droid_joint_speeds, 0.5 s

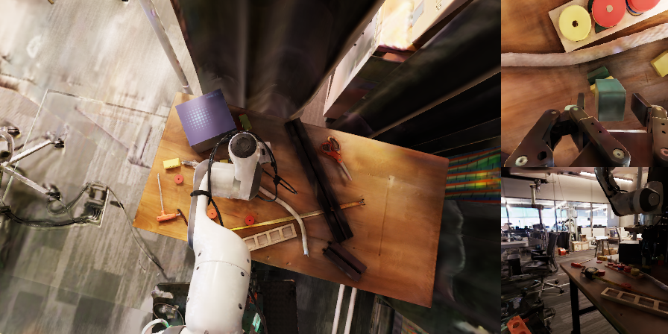R joints 1 33 -7 -96 4 130 26, 681 -59 59, 0 0 -100, 56 83 0, 56. Camera 519 -77 989, 17 0 -99, 1 -100 0

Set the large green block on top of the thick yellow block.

[0.01, -0.16, -0.01, 0.08, -0.02, -0.24, 0.02, 0.32]
